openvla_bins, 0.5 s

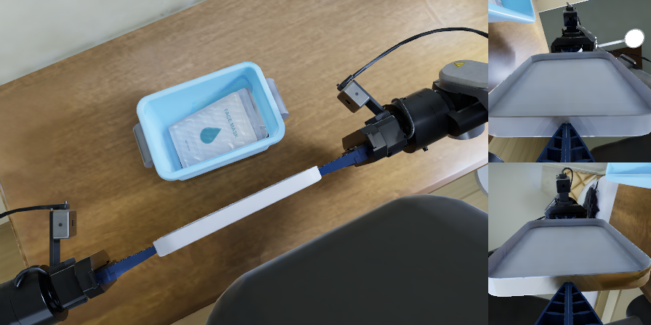R 115 19 685, -90 43 -10, -6 10 99, 0. L -137 134 652, 90 -41 14, 10 -10 -99, 0. Camera 853, 0 -27 -96

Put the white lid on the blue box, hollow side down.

126 113 123 64 163 138 0 126 112 124 65 154 102 0
